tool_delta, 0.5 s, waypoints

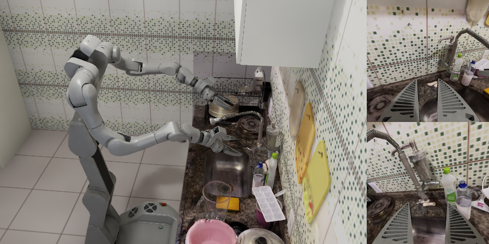R 287 1189 1501, 84 48 27, 13 30 -94, 83. L 273 1114 1792, 82 42 -38, -41 -1 -91, 46. Camera 1431, 0 56 83, 100 0 0

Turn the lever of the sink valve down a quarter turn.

R501509489500501500502 L500500501500500500502
